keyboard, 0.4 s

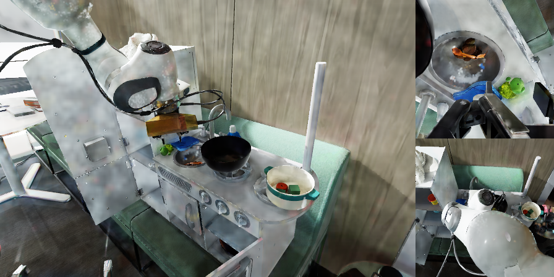R -123 341 707, -2 89 45, -98 8 -19, 54. Camera 880, 0 43 90, 100 0 0

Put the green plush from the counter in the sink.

> a15 f8 w21 i1 q2 x1
